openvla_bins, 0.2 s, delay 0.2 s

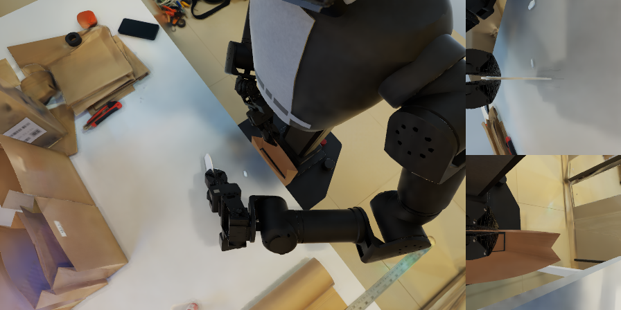R 162 -44 996, 47 75 45, -82 57 -9, 1. L -64 51 811, -31 -45 84, -95 10 -29, 3. Camera 875, 0 -31 -95

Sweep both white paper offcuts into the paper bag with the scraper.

124 131 127 127 126 129 0 126 129 131 128 128 128 0
